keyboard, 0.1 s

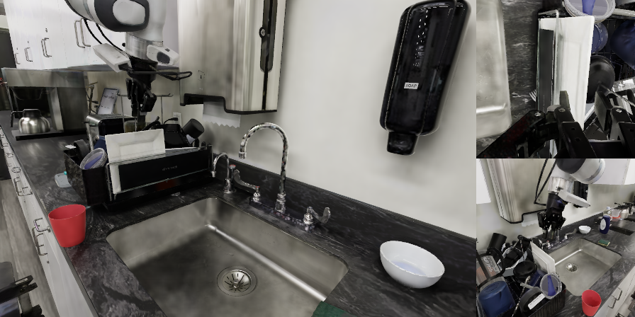R -288 95 729, -24 94 23, -67 -33 66, 32. Camera 399, 1 28 96, 100 -4 0

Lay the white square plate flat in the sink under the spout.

> a1 f2 w1 x1
